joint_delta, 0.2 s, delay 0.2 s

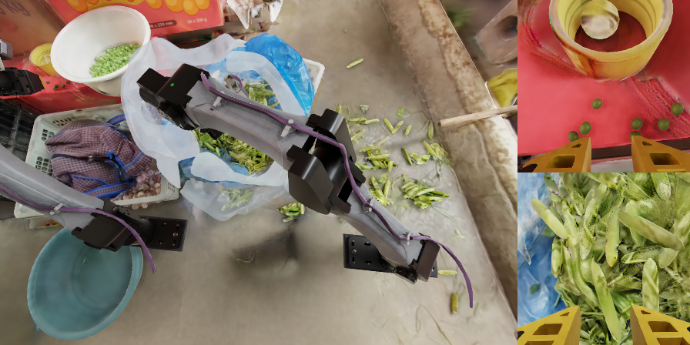R joints 63 150 142 -71 31 108, 321 135 259, 54 -8 -84, -64 -69 -35, 29. L joints 54 131 106 -34 27 39, 392 711 271, 64 10 -76, 13 -99 -3, 22. Camera 25 -16 737, 28 7 -96, 9 -99 -5

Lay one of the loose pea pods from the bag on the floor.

R501505490453496507499 L490495482495529518498
